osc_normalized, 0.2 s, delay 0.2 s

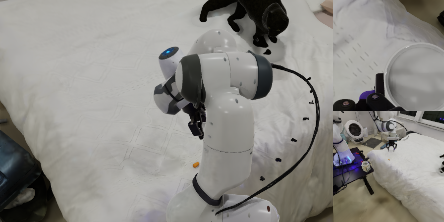R 499 -230 193, -17 -31 -93, -82 57 -4, 67. Camera -607 420 1454, 67 -31 -68, -42 -91 0

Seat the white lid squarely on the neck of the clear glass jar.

[-0.151, -0.020, 0.057, 0.001, -0.001, -0.159, 0.38]
